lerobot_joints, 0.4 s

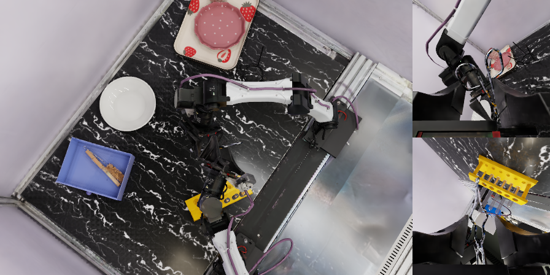R joints 36 125 124 -75 -38 63, 289 64 213, -21 62 -76, -45 -75 -49, 52. L joints -33 63 33 42 42 44, 250 31 319, 24 -96 16, -56 -27 -78, 51. Camera 162 221 1494, 11 -15 -98, -82 -58 0
{"right_j1.pos": 35.6, "right_j2.pos": 125.4, "right_j3.pos": 123.6, "right_j4.pos": -74.5, "right_j5.pos": -38.5, "right_j6.pos": 63.3, "right_grip.pos": 60, "left_j1.pos": -33.5, "left_j2.pos": 63.2, "left_j3.pos": 33.4, "left_j4.pos": 42.0, "left_j5.pos": 42.0, "left_j6.pos": 43.9, "left_grip.pos": 59}

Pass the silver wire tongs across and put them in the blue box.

{"right_j1.pos": 35.6, "right_j2.pos": 123.1, "right_j3.pos": 122.3, "right_j4.pos": -73.1, "right_j5.pos": -38.5, "right_j6.pos": 64.6, "right_grip.pos": 60, "left_j1.pos": -33.5, "left_j2.pos": 63.2, "left_j3.pos": 33.4, "left_j4.pos": 42.0, "left_j5.pos": 42.0, "left_j6.pos": 43.9, "left_grip.pos": 55}
